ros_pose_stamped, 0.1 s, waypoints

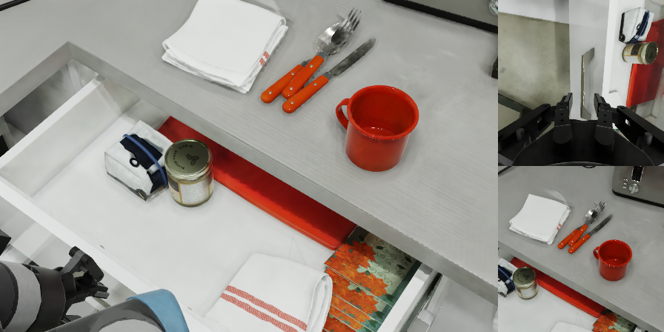R 542 157 -17, 31 -34 -89, 61 -65 46, 36. Camera 154 32 750, 58 -11 -80, -19 -98 0
pose: {position: {x: 0.5420, y: 0.1570, z: -0.0175}, orientation: {x: 0.904, y: 0.356, z: 0.084, w: 0.222}}
gripper: {position: 0.0357}

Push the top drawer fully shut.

pose: {position: {x: 0.5366, y: 0.1616, z: -0.0176}, orientation: {x: 0.904, y: 0.357, z: 0.083, w: 0.222}}
gripper: {position: 0.0361}
